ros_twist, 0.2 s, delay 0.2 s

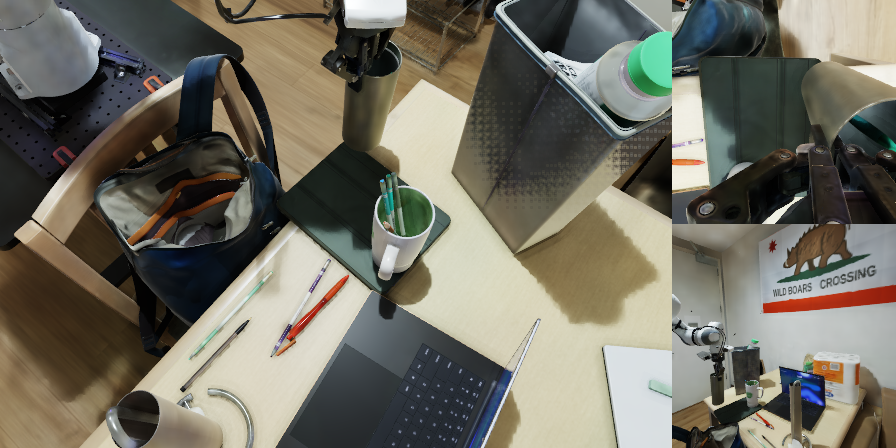R 548 211 224, -4 0 -100, 7 100 -1, 5. Camera 837 -195 758, -28 34 -90, 78 62 -1

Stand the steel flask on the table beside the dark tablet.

twist: {linear: {x: 0.001, y: 0.008, z: -0.003}, angular: {x: -0.01, y: 0.01, z: 0.00}}
gripper: {position: 0.000}
